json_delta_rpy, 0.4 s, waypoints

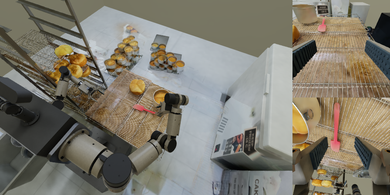R 457 -402 146, 1 45 -90, -96 -23 -13, 47. L 347 48 123, -1 -93 -37, -100 1 1, 76. Camera 47 -521 1036, 45 24 -86, 48 -88 1

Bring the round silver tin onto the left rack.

{"right": {"position": {"x": 54.4, "y": 15.0, "z": -1.3}, "rotation": {"roll": 5.9, "pitch": 6.1, "yaw": -23.2}, "grip": 0.49}, "left": {"position": {"x": 0.0, "y": -0.1, "z": 0.0}}}
